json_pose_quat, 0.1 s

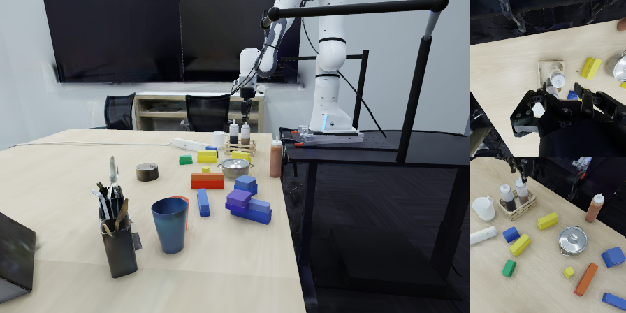R 389 -12 188, 2 0 -100, 13 99 1, 71. Camera 282 1336 430, 12 -94 -31, -99 -12 0
{"arm": {"position": [0.389, -0.012, 0.188], "rotation": [0.010, 0.065, 0.998, 0.002], "gripper": 0.071}}

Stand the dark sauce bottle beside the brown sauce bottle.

{"arm": {"position": [0.390, -0.014, 0.139], "rotation": [0.001, 0.060, 0.998, 0.004], "gripper": 0.072}}
